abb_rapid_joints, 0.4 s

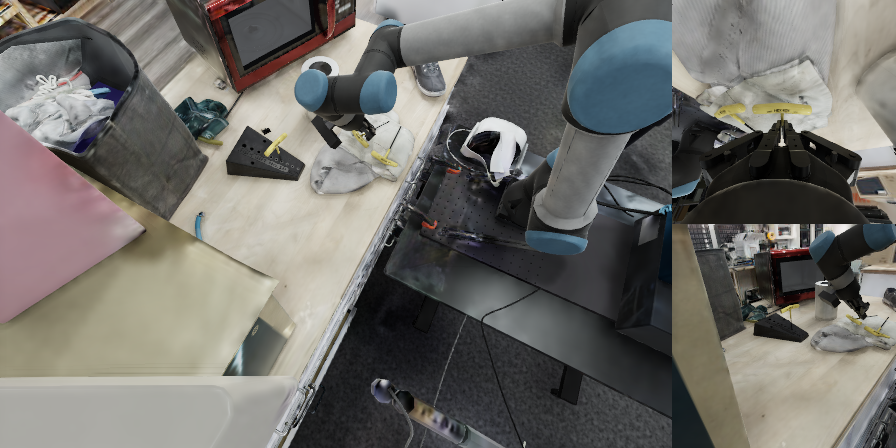R joints -173 -70 98 -95 -119 -47, 495 75 66, -28 -52 -80, 87 -50 2, 5. Camera 290 653 798, 19 -35 -92, -88 -47 0
MoveAbsJ [-173.1,-69.8,97.9,-95.2,-118.9,-47.1], vmax, fine, tool0;
g_MoveTo 4.5;

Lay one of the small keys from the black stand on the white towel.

MoveAbsJ [-173.7,-69.2,98.4,-95.9,-118.5,-47.4], vmax, fine, tool0;
g_MoveTo 21.8;
